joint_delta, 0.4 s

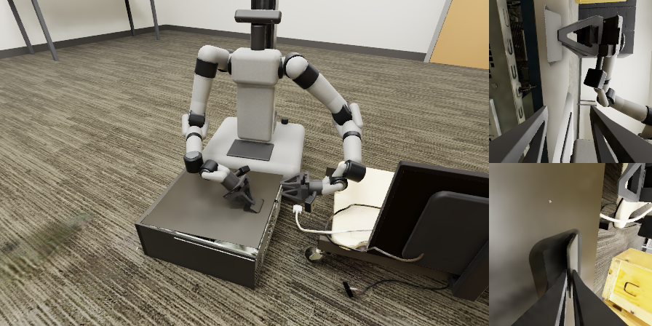R joints -13 10 -22 -88 -69 -62 -47, 450 93 217, 5 74 -67, 7 67 74, 6. L joints -5 53 -7 -92 69 75 -64, 374 193 242, 10 -98 -15, -1 -15 99, 45. Camera 1143 247 871, -80 -21 -56, -25 97 0

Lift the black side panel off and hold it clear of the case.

R499514512474542492503494 L500500500500500500500501
